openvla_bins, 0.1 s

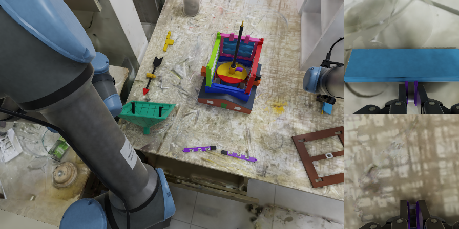R 594 -68 901, 1 36 93, 41 -85 32, 13. L -322 -28 929, -32 41 86, -6 -91 41, 12. Camera 885, -13 -40 -91

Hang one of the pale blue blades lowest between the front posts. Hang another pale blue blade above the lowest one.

126 126 123 128 128 128 0 129 127 124 128 128 128 0
